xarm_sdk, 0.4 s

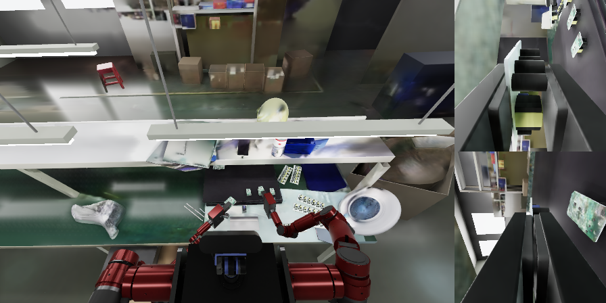R 541 -221 132, 96 22 -19, -17 -9 -98, 1. L 438 12 176, 71 -71 0, 0 0 -100, 15. Camera -117 -2 1258, 68 1 -73, 0 -100 -2
right.set_servo_cartesian([540.7, -221.0, 132.5, -100.8, -2.6, -76.9])
right.set_gripper_position(10)
left.set_servo_cartesian([438.0, 11.5, 175.7, -90.1, 0.2, -135.2])
left.set_gripper_position(168)

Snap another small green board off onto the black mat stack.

right.set_servo_cartesian([559.0, -257.4, 93.0, -105.3, 0.2, -85.1])
right.set_gripper_position(0)
left.set_servo_cartesian([437.7, 11.4, 175.5, -90.1, 0.2, -135.2])
left.set_gripper_position(0)
